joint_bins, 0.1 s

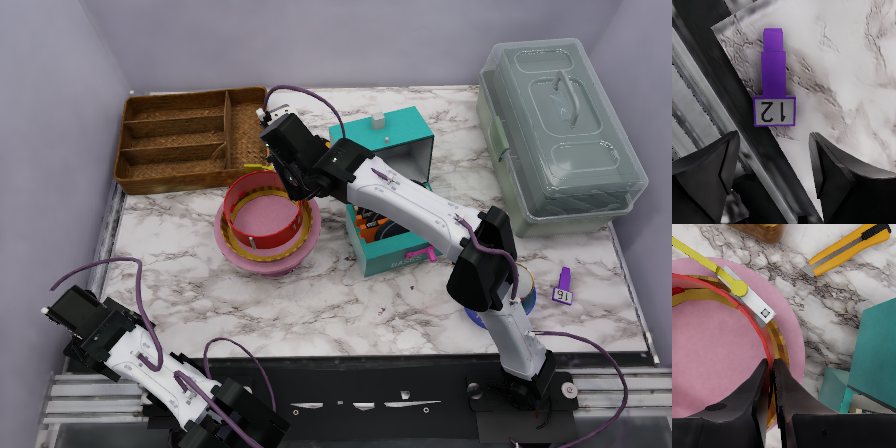R joints 54 125 124 -46 17 15, 362 120 183, 60 35 -72, 52 -85 2, 3. L joints 55 39 23 -43 -3 -6, 83 443 48, 24 46 -86, 89 -45 0, 55. Camera -156 38 956, 48 0 -88, -1 -100 -1

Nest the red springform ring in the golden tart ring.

128 127 122 132 128 128 0 128 128 128 128 128 128 175
